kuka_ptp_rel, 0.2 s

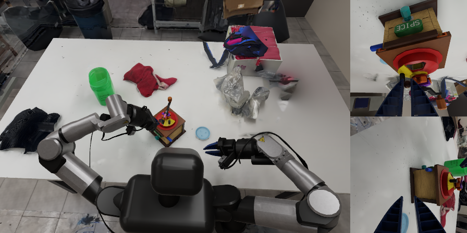R joints -66 -126 66 -131 12 -46 -66, 271 -167 157, 17 79 -59, 46 46 76, 18. L joints -107 84 -67 -116 -68 -63 85, 391 84 205, 36 -45 -82, 83 56 5, 10. Camera -130 -32 1051, 55 3 -83, 5 -100 0

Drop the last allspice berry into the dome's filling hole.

R: GRIP(17.7)
L: PTP_REL {A1 1.98, A2 1.89, A3 0.53, A4 0.05, A5 1.28, A6 2.19, A7 2.81}
L: GRIP(0.0)
